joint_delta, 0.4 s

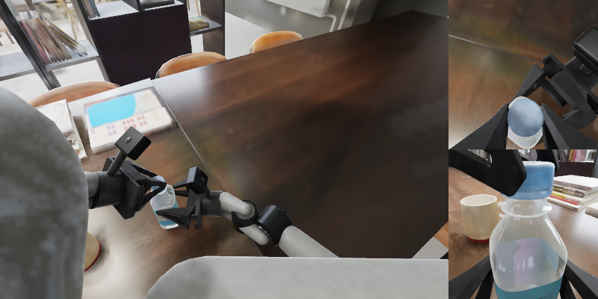R joints 11 24 -46 -118 -2 3 -39, 335 204 95, 6 100 -4, 100 -6 1, 56. L joints -61 109 -95 -138 49 -3 -9, 333 205 174, 58 -50 -64, -66 -75 -1, 30. Torso joints 570. Base. Camera 64 60 552, 69 1 -72, 1 -100 0

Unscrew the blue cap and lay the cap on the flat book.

R502501497495500505503459 L489524499481512516497490
